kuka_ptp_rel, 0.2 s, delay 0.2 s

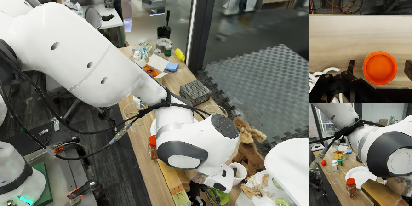R joints -28 24 -5 -116 -4 129 -22, 453 -309 50, -21 3 -98, 15 99 0, 75. Camera 251 -506 742, 34 62 -70, 88 -48 0

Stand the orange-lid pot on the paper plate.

PTP_REL {A1 0.00, A2 0.06, A3 -0.01, A4 0.03, A5 0.01, A6 0.03, A7 -0.01}
GRIP(74.8)
